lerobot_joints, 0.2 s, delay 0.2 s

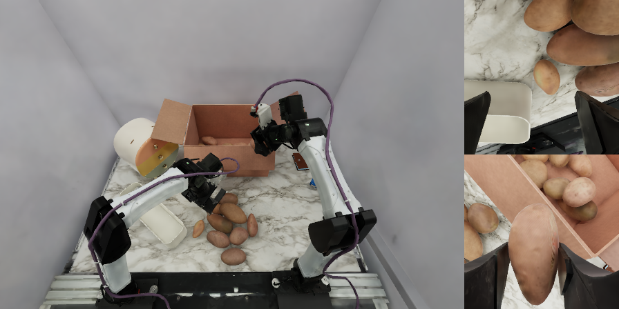R joints 9 98 112 -61 -24 -30, 408 -188 308, 54 51 -67, 72 -69 6, 49. L joints -44 111 95 -66 -1 -8, 266 50 122, 13 -9 -99, -60 -80 -1, 92. Camera -59 -59 851, 62 -3 -78, -5 -100 0
{"right_j1.pos": 9.4, "right_j2.pos": 98.4, "right_j3.pos": 111.7, "right_j4.pos": -61.4, "right_j5.pos": -24.3, "right_j6.pos": -30.1, "right_grip.pos": 53, "left_j1.pos": -44.5, "left_j2.pos": 110.7, "left_j3.pos": 95.4, "left_j4.pos": -65.5, "left_j5.pos": -0.8, "left_j6.pos": -7.7, "left_grip.pos": 99}

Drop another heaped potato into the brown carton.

{"right_j1.pos": 9.4, "right_j2.pos": 98.5, "right_j3.pos": 111.5, "right_j4.pos": -60.9, "right_j5.pos": -24.1, "right_j6.pos": -30.0, "right_grip.pos": 6, "left_j1.pos": -45.5, "left_j2.pos": 110.1, "left_j3.pos": 91.7, "left_j4.pos": -67.2, "left_j5.pos": 1.0, "left_j6.pos": -9.3, "left_grip.pos": 99}
